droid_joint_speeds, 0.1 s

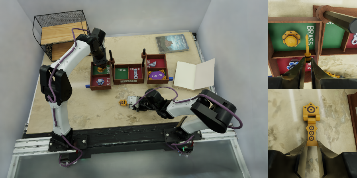R joints 47 77 14 31 -15 -36, 193 -60 36, 35 77 -54, 92 -16 36, 22. L joints -25 120 109 -60 -2 -27, 407 103 131, 31 -11 -95, 3 -99 13, 11. Camera -166 -35 902, 47 -3 -88, -8 -100 -1

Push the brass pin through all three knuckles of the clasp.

[0.01, -0.01, 0.00, -0.04, 0.03, -0.02, 1.00, 0.00, 0.00, 0.00, 0.00, 0.00, 0.00, 1.00]
